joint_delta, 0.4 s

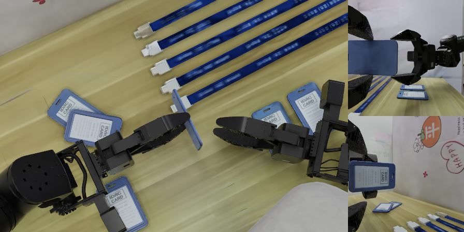R joints 30 -18 -7 -106 -89 47 28, 311 -95 143, 64 76 -2, 0 -2 -100, 87. L joints -63 37 -112 -78 -48 -24 47, 341 -57 145, -1 -100 -2, 1 2 -100, 68. Camera 192 41 1020, 18 -9 -98, -44 -90 0

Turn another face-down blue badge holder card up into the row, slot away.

R494489530500489477493501 L510486504503505514497488
